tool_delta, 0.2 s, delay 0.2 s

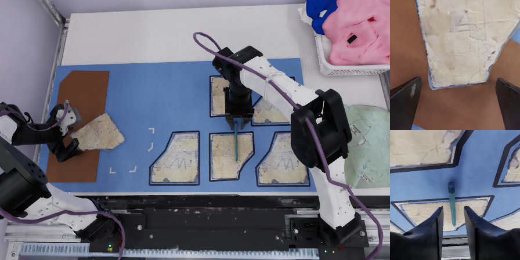R 76 815 303, 0 99 -13, 100 0 -2, 24. L -438 817 266, 50 81 30, 50 1 -87, 88. Camera 849, -6 94 33, 100 7 0

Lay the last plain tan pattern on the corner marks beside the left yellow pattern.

R501500517499499500500 L490502512499499498501
